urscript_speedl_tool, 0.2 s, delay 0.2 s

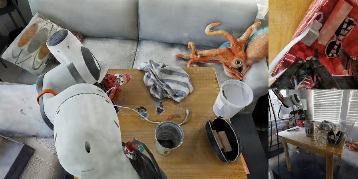R -114 756 479, 28 96 9, -33 1 94, 43. Camera 800, 1 84 54, 100 -1 0

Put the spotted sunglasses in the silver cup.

speedl(in_tool([0.005, 0.001, 0.048, 0.00, 0.02, 0.03]), a=5)
rq_move(131)
